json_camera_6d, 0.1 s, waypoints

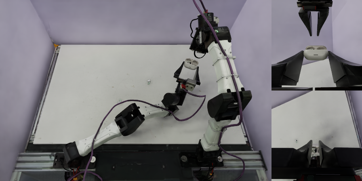R 292 -202 887, 17 -17 97, 94 33 -10, 17. L 272 -120 910, 31 -93 -20, 93 34 -12, 68. Camera 949, -1 -52 -86
{"right": {"position": [0.292, -0.202, 0.887], "rotation": [0.298, -0.929, -0.218, 0.940, 0.326, -0.105], "gripper": 0.017}, "left": {"position": [0.272, -0.120, 0.910], "rotation": [-0.182, 0.153, -0.971, 0.932, 0.340, -0.121], "gripper": 0.068}}

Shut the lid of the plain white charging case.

{"right": {"position": [0.295, -0.183, 0.915], "rotation": [0.317, -0.938, -0.140, 0.935, 0.334, -0.120], "gripper": 0.016}, "left": {"position": [0.271, -0.120, 0.911], "rotation": [-0.180, 0.154, -0.971, 0.935, 0.334, -0.120], "gripper": 0.027}}
